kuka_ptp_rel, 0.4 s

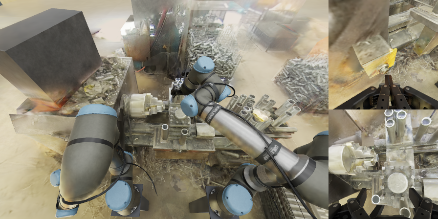R joints -48 -85 -97 -68 88 43, 499 -25 1289, 30 20 -93, 0 -98 -21, 87. L joints 10 -87 -150 -64 58 139, 244 481 943, 61 -36 -71, -51 -86 0, 1. Camera -62 65 1857, 64 1 -77, 3 -100 1

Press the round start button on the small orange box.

R: GRIP(87.4)
L: PTP_REL {A1 -0.72, A2 0.06, A3 0.10, A4 0.25, A5 -0.36, A6 -0.73}
L: GRIP(0.2)
